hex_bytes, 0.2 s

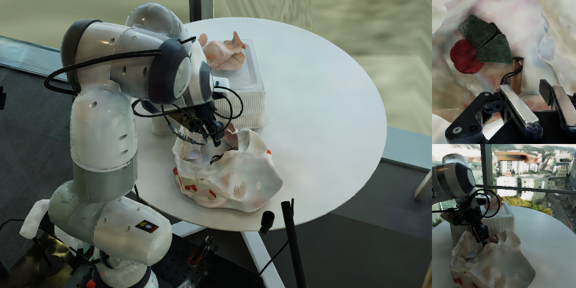R -4 1087 911, 22 97 -11, -63 23 74, 46. Camera 1200, 1 77 63, 100 -1 0

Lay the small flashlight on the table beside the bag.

8287CE94577C71F8327F1
